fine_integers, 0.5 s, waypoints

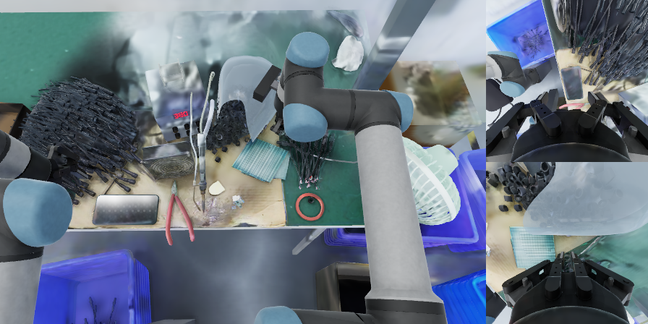R 572 -145 53, 4 6 -100, 86 -51 0, 14. L 343 315 156, -4 -17 -98, 98 -17 -1, 85. Camera 142 -37 748, 42 0 -91, -1 -100 0
57222,-14467,5251,-26978,-15361,-954,1367,34332,31480,15641,23164,19449,-2162,8486

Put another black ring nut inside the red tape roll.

46183,-18358,6251,-30613,-6202,-1133,0,34242,31508,15667,23142,19465,-2158,8500
